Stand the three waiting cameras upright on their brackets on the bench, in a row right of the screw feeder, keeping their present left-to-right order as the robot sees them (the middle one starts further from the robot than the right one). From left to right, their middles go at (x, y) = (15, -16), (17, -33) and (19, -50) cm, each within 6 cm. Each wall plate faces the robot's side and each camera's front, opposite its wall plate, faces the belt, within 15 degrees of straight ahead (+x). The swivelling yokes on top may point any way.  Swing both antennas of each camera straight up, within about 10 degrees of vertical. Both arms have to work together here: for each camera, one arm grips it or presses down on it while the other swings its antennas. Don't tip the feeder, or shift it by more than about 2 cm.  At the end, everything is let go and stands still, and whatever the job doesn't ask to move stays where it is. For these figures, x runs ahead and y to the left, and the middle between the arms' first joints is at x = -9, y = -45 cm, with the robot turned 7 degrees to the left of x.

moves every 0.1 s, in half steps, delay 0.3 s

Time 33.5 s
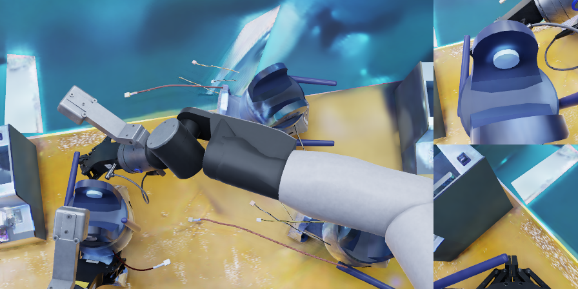C575 R439740308430571509544532584000e559670274 L451740268508585552599500486060e430674155

R499408484472504504500
R489402467468506505500e505496503
R484408452466504505500
R476422431465504503500
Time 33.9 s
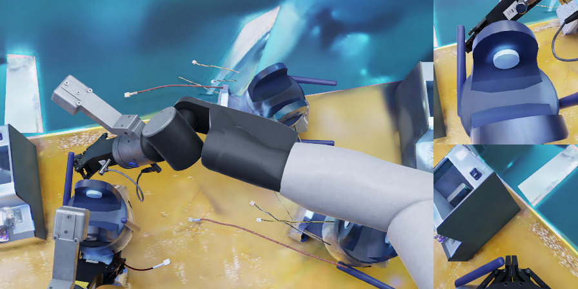C575 R439727305430571500545544578000e559668275 L450740268507585552599500486060e430674155

R472434420465504501500
R477458428471500500500
R483478443478500499500e488492499
R490492463484500497500e494484507
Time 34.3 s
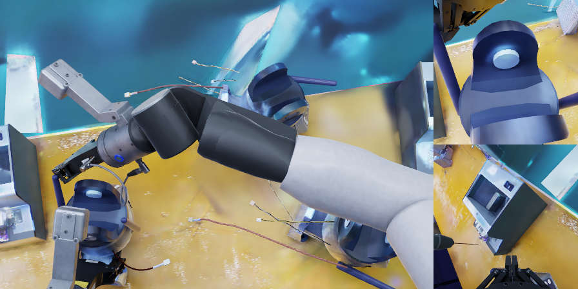C575 R435711293429569486548562563000e558668275 L450740268507585552599500486060e430674155

R495498476493500496500
R498498489
R499500494
hold
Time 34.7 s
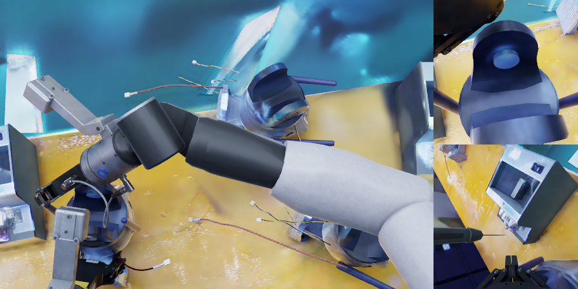C575 R432708284429567478548569554000e556668275 L451740268508585552599500486060e430674155

hold
R513498517502498498500 L500500500500500500514
R523494534504498499500 L500500500500500500511
R547498565513494497500 L500500498502500500509
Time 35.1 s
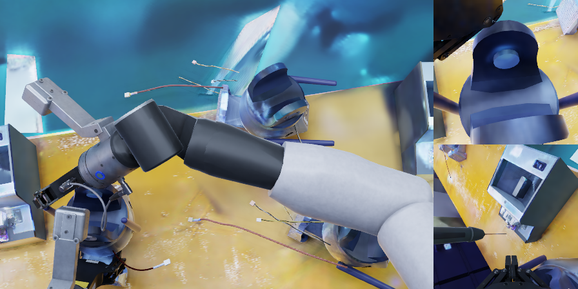C575 R432708283429567477548569554000e556667275 L451740268508585552599500486060e430674155

R566504584522488494500e539450537 L498498498504500501500
R583512600529482490500e546436543 L497498495506500499500e488476489
R594518606535480487500 L497496497508500500500e488472487
R604512596534478485500 L498496491510500500500
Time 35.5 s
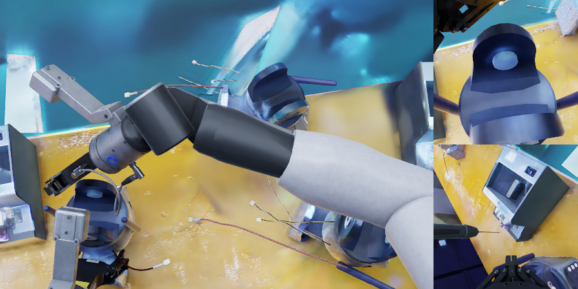C575 R439707292431569478545565562000e560663278 L451740268508584554599500486070e430673154

R613504582530476482500 L500492492513500499500
R621486567527476479500e558414527 L498490489513502499500
R625476555526476475500e560404523 L498490489515502499500
R631466548526476473500 L499488487515502497500
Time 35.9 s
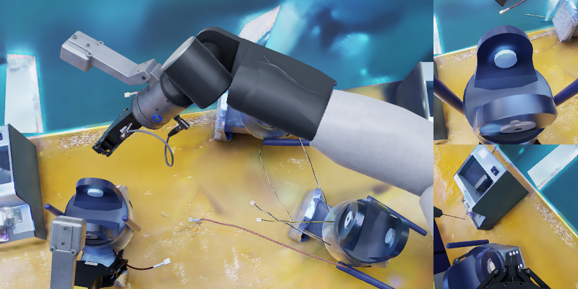C575 R459710309442580484537544582000e569650284 L451738268509579560599500486070e429668150

R631458536522476474500 L499488485513504497500
R633454526520476476500 L495482485513508499500
R635450521518478475500 L496476481513512499500
R637452517516478481500e572398477 L501476476511516498500
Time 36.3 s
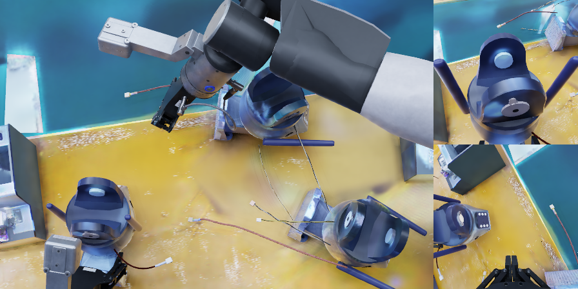C575 R483704317459590487526525593000e581634287 L451734267512572569599500483070e430661145

R640454516515476487500e581406466 L508480471509518498500
R650460518514474493500 L521482461509522498500
R647464511510474500500 L530482453511526496500
R646472507509476506500 L554480458512532490500e530482476
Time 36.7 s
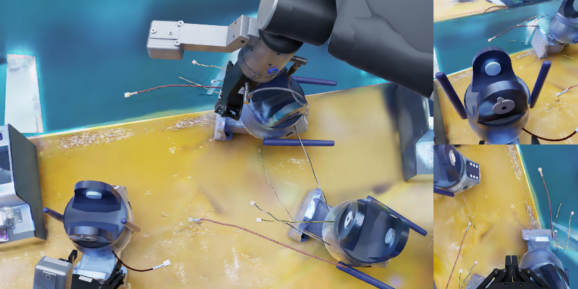C575 R510696319473596491511512599000e595618283 L453729263522564573596500472070e432653141

R642476504508476512500 L575476467511538488500e526504483
R627482500506480518500e610520436 L588466498510536484500
R612488501506484520500e597530437 L600462519508534481500
R580494499504488517500 L607462543504532482500e453560557
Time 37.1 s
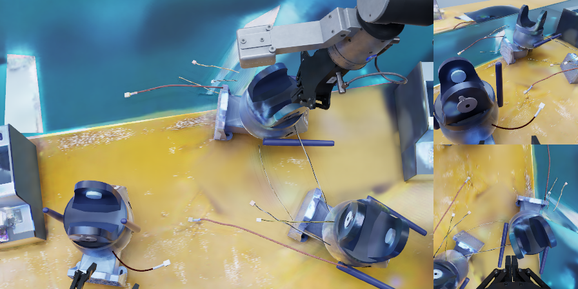C575 R538690320471595492489505599000e615611274 L465723255544556571586497449070e432649139

R560496498504492511500 L606466557501528486500e449578577
R531498498501496506500 L589468572500520492500
R514500501 L572478575497512495500
R504500501 L557484578496506499500
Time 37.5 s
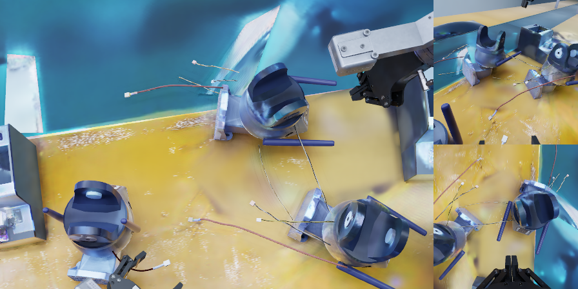C575 R554688319461592492478499597000e630614264 L485717262564548560572488432070e427658148

Re496486499 L551490578496502501500
Re494484499 L548490590495498505500
R503500503 L550492601492496507500
L548490610494500509500
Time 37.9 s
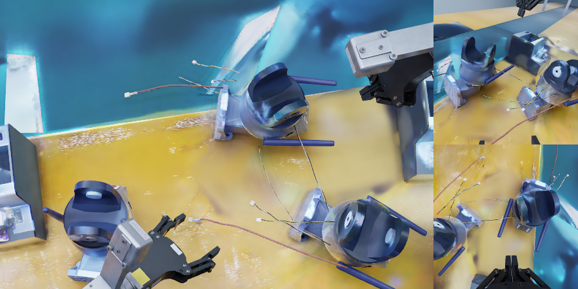C575 R556688319460591491478500597000e631615263 L497715277567551554569484430070e422674167

L543492615492504510500
L530494611490512516500
L523496603492520519500
L509500594493528523500
